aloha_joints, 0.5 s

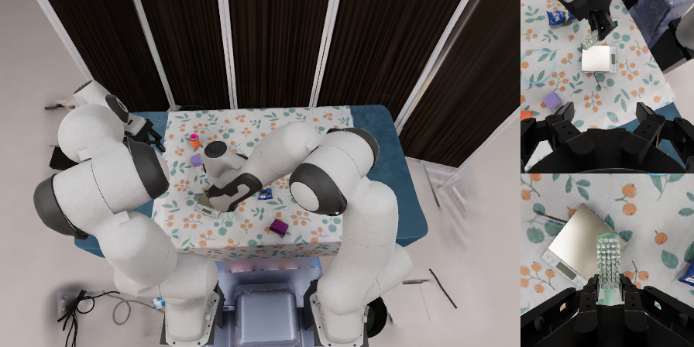R joints 28 21 20 -130 -14 151 -8, 359 159 78, 2 2 -100, 37 -93 -1, 26. L joints -2 0 29 -127 -18 107 101, 425 393 239, -15 -40 -91, -93 36 0, 85. Camera -185 10 1137, 53 1 -85, 1 -100 0
[-0.040, 0.008, 0.509, -2.212, -0.308, 1.872, 1.767, 1.00, 0.485, 0.372, 0.346, -2.262, -0.248, 2.627, -0.145, 0.31]

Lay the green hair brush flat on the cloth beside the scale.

[-0.040, 0.007, 0.509, -2.212, -0.308, 1.872, 1.767, 1.00, 0.541, 0.455, 0.481, -2.150, -0.358, 2.526, -0.516, 0.00]
